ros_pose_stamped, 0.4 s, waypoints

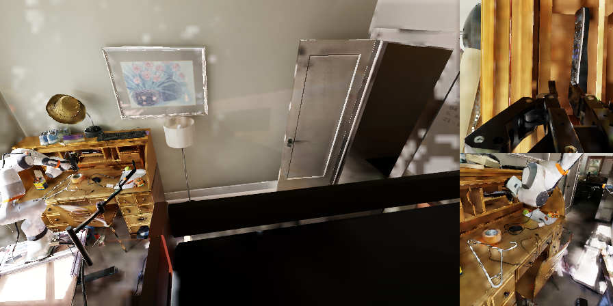R 780 -188 318, 86 -52 0, 0 0 -100, 16. Camera -1436 -919 1466, 79 -31 -53, -37 -93 0
pose: {position: {x: 0.7803, y: -0.1875, z: 0.3180}, orientation: {x: -0.348, y: 0.616, z: -0.616, w: 0.346}}
gripper: {position: 0.0156}

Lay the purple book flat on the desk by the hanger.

pose: {position: {x: 0.7796, y: -0.0805, z: 0.4622}, orientation: {x: -0.212, y: 0.675, z: -0.618, w: 0.342}}
gripper: {position: 0.0576}
